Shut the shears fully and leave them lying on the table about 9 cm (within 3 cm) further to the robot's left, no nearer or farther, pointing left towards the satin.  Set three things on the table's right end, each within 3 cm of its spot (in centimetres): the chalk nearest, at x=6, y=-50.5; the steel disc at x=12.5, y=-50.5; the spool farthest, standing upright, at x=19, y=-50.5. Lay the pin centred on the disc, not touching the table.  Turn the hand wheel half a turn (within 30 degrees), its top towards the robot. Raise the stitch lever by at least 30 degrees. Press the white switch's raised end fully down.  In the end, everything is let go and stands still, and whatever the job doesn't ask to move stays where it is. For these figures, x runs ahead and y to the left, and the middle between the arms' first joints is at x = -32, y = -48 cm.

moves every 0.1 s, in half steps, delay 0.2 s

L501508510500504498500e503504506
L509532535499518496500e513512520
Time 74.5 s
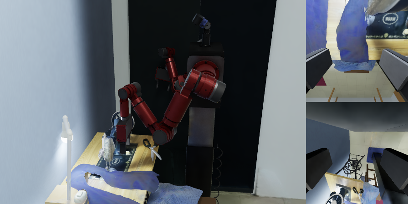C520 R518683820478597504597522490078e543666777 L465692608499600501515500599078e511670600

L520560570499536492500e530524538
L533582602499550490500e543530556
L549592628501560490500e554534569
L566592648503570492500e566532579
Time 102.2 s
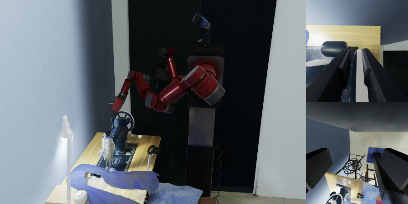C520 R518683820478597504597522490078e543666777 L441689704460592506514500599016e501643643

L516488498501500506500
L516488498501500506500
L516490498501500506500
L516492498501500506500e521524505
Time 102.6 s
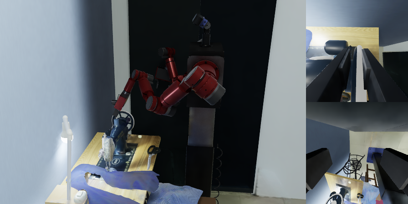C520 R518683820478597504597522490078e543666777 L444686704456590506514500599016e502646642

L518494497501500506500e523526507
L522496499501500504500
L520496499501500504500
L518496499501500506500
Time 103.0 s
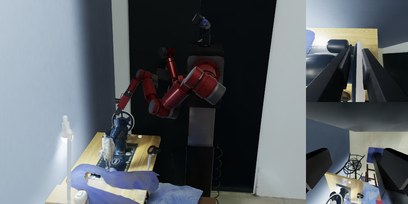C520 R518683820478597504597522490078e543666777 L447684703452587507514500599016e505651642

L518498497501500506500
L520498497503500506500e527528504
L520500497503500506500e533530507
L524506499501500504500
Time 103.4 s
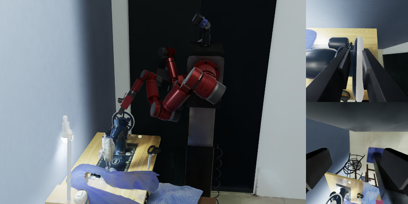C520 R518683820478597504597522490078e543666777 L451682702448585507514500599016e507654641

L522504499501500504500
L522504499501500506500
L520506497501500506500e531526502
L520508497501502506500e535528505
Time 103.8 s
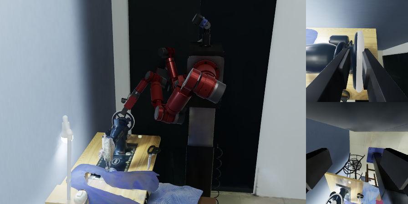C520 R518683820478597504597522490078e543666777 L456683702444582508514500599016e513659642

L522510499
L520510497501500504500
L518510497501500508500
L518512497501500508500e540528500
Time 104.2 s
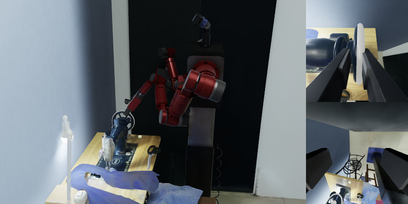C520 R518683820478597504597522490078e543666777 L460684701441580509514500599016e518664642

L518514497501500508500e549530505
L522518499501500506500
L518516497501500506500
L516516498501500508500
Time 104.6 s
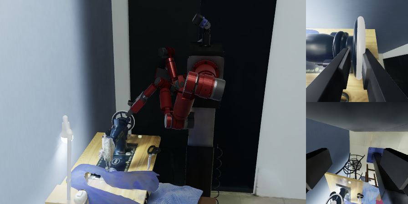C520 R518683820478597504597522490078e543666777 L463686701435576509514500599016e525670641

L516518498501500508500e559526502
L516520500501500506500
L514522498501500506500
L512522498501500508500
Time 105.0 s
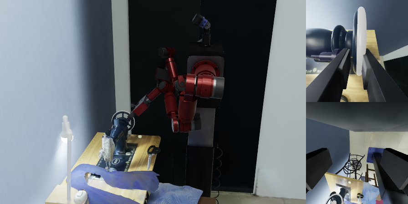C520 R518683820478597504597522490078e543666777 L466688700430571510514500599016e534675640

L512522498501500508500e548518493
L512522498501500508500
L510524499501500506500
L506522499501500508500
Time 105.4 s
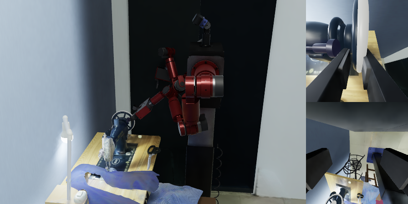C520 R518683820478597504597522490078e543666777 L468692700425566511514500599016e543678638

L504520499501500510500e546512493
L506522499501500510500e549510493
L506526497501500510500
L502524500501500510500
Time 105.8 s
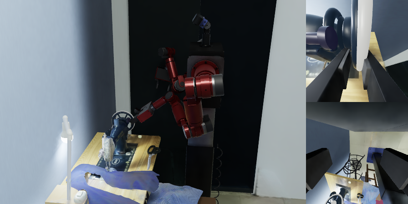C520 R518683820478597504597522490078e543666777 L468696700421560511514500599016e549681636

L500522500499500510500e533506493
L500520500502500512500e542504496
L500524498502500512500
L498522500502500514500
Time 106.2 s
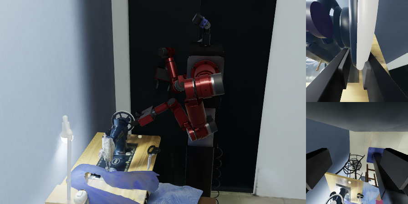C520 R518683820478597504597522490078e543666777 L468700700415552512514500599016e554683633

L494520501502500516500e519504489
L492520501501502518500e523502495
L500500500500500500500
L500500500500500500500
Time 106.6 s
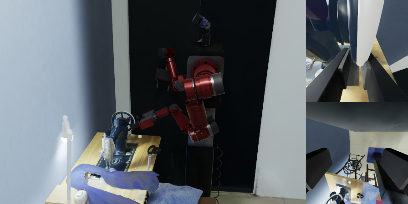C520 R518683820478597504597522490078e543666777 L468704700413548512514500599016e556684631

hold
hold
hold
hold
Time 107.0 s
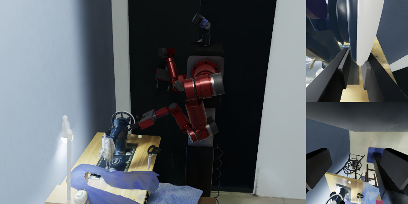C520 R518683820478597504597522490078e543666777 L468704700414549512514500599016e555683631

L498504500501500504500
L496508503501502508500
L494510501502502512500e521502495
L494510501502500514500e528500500
L498516498501500510500
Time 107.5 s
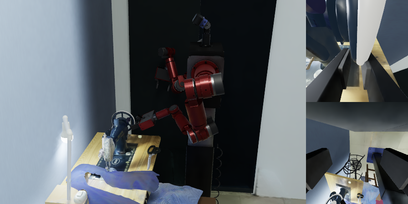C520 R518683820478597504597522490078e543666777 L467705700412545513514500599016e555684630

L496512501502500512500
L494510501502500514500e510500501
L492510501500500514500e514498502
L494512499502500512500
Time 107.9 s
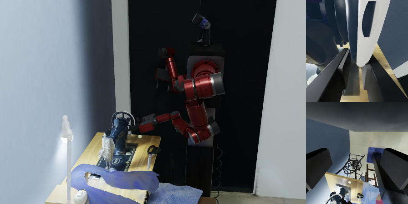C520 R518683820478597504597522490078e543666777 L466707700407535514514499599016e557684629

L492508501502500512500
L496504501499500508514
L498500502500500502512
Le510500503
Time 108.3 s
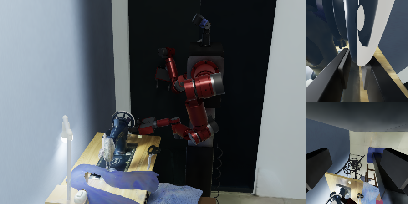C520 R518683820478597504597522490078e543666777 L465708701405526514514500599021e557684629

Le510500503
hold
hold
L504512499498504498500
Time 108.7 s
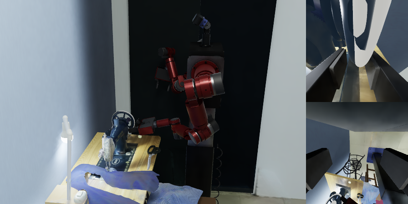C520 R518683820478597504597522490078e543666777 L465709701404526514514499599028e557684629

L510524499497508494500
L512528496499508492500
L510526497499508494500
L510526497499508494500e527502490
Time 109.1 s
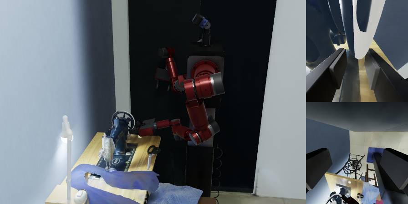C520 R518683820478597504597522490078e543666777 L466712701406529517518500598028e558685627

L508520497499506494500e528500498
L508514485499504496495
L507508479500508500495
L508510473498508498495
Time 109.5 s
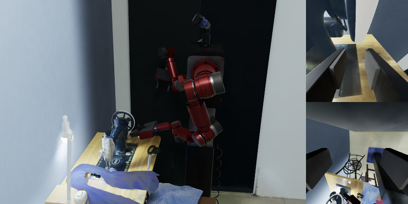C520 R518683820478597504597522490078e543666777 L468716700408533522524499597027e562686624

L508510473498508498495e525506466
L508508473500508500495
L510510470500508498495
L510510472498508498495
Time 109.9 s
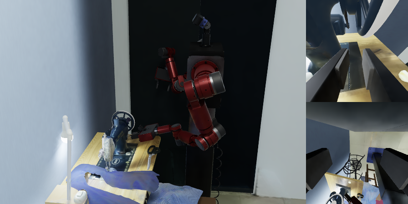C520 R518683820478597504597522490078e543666777 L469718695410533528530500595020e565687617

L507508477498506500495
L503506479500508498495
L501504476500510498495
L501502476498508498495
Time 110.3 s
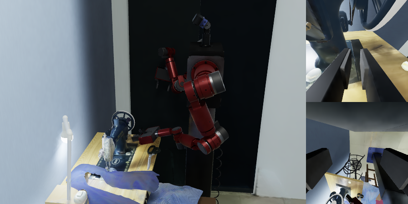C520 R518683820478597504597522490078e543666777 L471719690412534534536500593013e567688609

L501502478498508498495e513498476
L501502480500508498495e513498476
L501504480498506498500
L502502484
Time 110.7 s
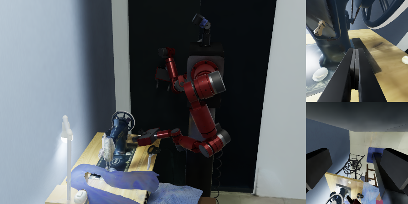C520 R518683820478597504597522490078e543666777 L471719686416536540542499591000e568688602

L502500486500504500500
L500500486500506498509
L500502486
L501500492500502500500
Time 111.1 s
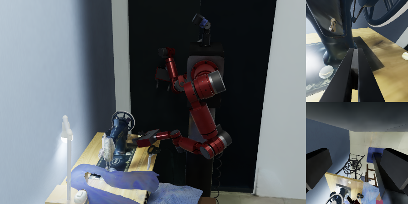C520 R518683820478597504597522490078e543666777 L471720683418537543546499589000e568688597

L498494486500504500500
L497486478498506500500
L497484476500506500500
L498490486
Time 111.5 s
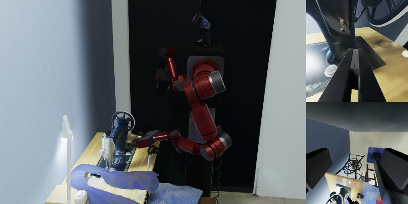C520 R518683820478597504597522490078e543666777 L471719680419538545549500587000e567688593

L499498494
hold
hold
hold
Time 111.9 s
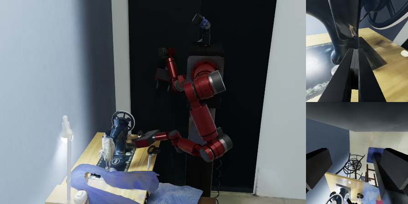C520 R518683820478597504597522490078e543666777 L471717678420538547550499586000e566687590

L488494504
L479492509
L479490511
L491484505
L498478502
L500476500
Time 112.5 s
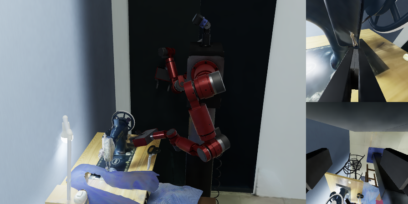C520 R518683820478597504597522490078e543666777 L467715679420538547550499586000e563688591

L498476500
L498476500
L498476500e507500507
L500482500e512500510
